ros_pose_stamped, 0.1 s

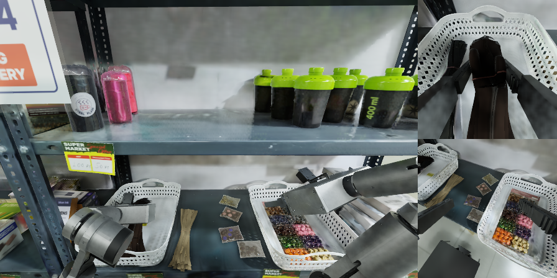R 516 -189 216, 67 32 -66, 44 -90 1, 92. L 619 241 90, 80 5 -60, 6 -100 -1, 38. Base. Camera 129 0 516, 94 0 -33, 0 -100 -1
right_pose: {position: {x: 0.5159, y: -0.1891, z: 0.2163}, orientation: {x: -0.889, y: -0.206, z: -0.400, w: 0.090}}
right_gripper: {position: 0.0920}
left_pose: {position: {x: 0.6194, y: 0.2414, z: 0.0901}, orientation: {x: -0.895, y: -0.027, z: -0.446, w: 0.017}}
left_gripper: {position: 0.0380}
base: {forward: 0.0000, left: 0.0000, turn_left: 0.000}

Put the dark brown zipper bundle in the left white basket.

right_pose: {position: {x: 0.5160, y: -0.1891, z: 0.2164}, orientation: {x: -0.889, y: -0.206, z: -0.400, w: 0.090}}
left_pose: {position: {x: 0.6268, y: 0.2416, z: 0.0838}, orientation: {x: -0.900, y: -0.026, z: -0.436, w: 0.012}}
left_gripper: {position: 0.0000}
